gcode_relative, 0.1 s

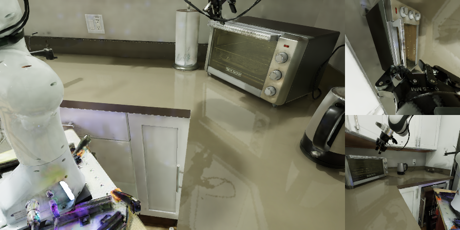R 689 3 327, 65 -4 -76, -74 21 -64, 55. Camera -17 -509 437, 55 64 -54, 76 -65 1

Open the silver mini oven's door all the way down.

G91 G1 X3.7 Y1.6 Z-0.1 A-0.2 B-0.3 C1.0 S55.4
